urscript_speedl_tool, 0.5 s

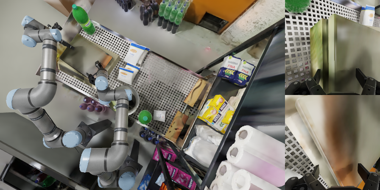R -317 1138 309, -21 81 55, -44 -58 68, 88. L -566 1142 474, 56 80 -22, 65 -59 -47, 82. Camera 1333, -1 100 8, 100 1 0

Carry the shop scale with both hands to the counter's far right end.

speedl(in_tool([-0.006, 0.017, -0.022, 0.00, 0.00, 0.00]), a=5) # right
rq_move(0) # right
speedl(in_tool([0.004, 0.017, -0.022, 0.00, 0.00, 0.00]), a=5) # left
rq_move(17) # left
